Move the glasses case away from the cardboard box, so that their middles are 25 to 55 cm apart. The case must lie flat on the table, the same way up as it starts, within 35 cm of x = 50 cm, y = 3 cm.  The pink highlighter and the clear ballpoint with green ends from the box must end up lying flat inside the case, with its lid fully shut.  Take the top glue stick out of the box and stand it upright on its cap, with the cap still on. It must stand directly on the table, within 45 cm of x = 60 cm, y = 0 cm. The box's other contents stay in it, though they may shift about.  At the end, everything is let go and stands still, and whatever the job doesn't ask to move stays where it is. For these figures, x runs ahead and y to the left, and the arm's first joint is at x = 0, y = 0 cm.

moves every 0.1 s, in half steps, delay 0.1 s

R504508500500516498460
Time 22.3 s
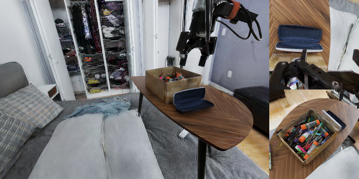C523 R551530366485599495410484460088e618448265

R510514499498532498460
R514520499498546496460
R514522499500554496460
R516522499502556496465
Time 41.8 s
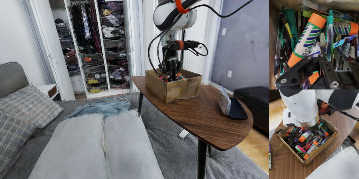C523 R548558413508598483409500458025e596464321

R502496496
R500498496
hold
hold
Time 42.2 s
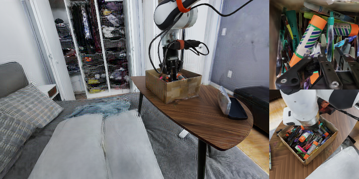C523 R548557413508598483409501458025e597463320

hold
hold
hold
R498500502500500502476
R498498502500500502476
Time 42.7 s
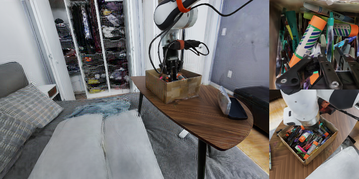C523 R548558412508598483409501458023e597463320

R498498502500500500480
R498498500500500500490
R496500498498500502492
R496500498498500502492
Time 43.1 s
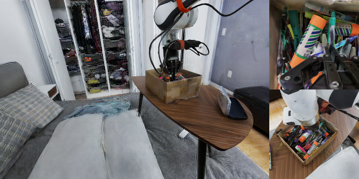C523 R549558413508598484409501458009e597463320

R493474509498500502492
R489450517
R491412515500510506492
R497384506501520510492
R520398480501526514492
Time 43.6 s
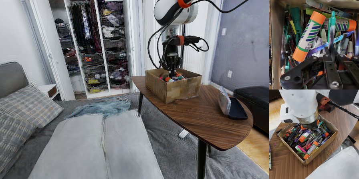C523 R548551415507599486408501460009e597462319

R545420456499530518492
R552450446497526516492
R563478433497526514492
R564496428499524514492
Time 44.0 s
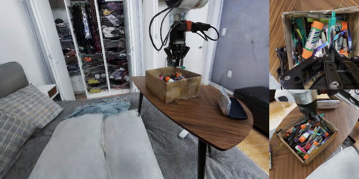C523 R553538413498599488404495471009e601457312

R568504424501524514492
R551506438503520512492
R553502437503520514492
R555502433503520514492
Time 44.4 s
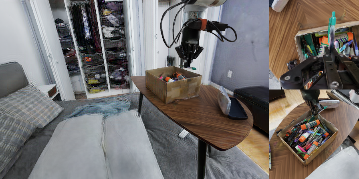C523 R563538405493599489402491481009e607451300

R562502429503524516492
R550500444503518514492
R551498442505518514492
R553498439505518514492
